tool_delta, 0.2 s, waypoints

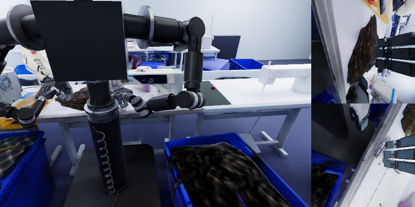R -241 595 946, 13 98 -15, -13 -13 -98, 86, tips -110 -52 139, -139 -148 132, -113 -168 136, -88 -186 128. L -559 501 989, 40 85 35, -52 -11 85, 48, tips -110 61 134, -113 118 134, -87 136 133, -66 157 126. Camera 621, 0 49 87, 100 0 0

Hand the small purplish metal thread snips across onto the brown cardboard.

R500500502499499500499t500500500i500500499r500500500 L500500500500500500499t500500500i500500500m500500500r500500500
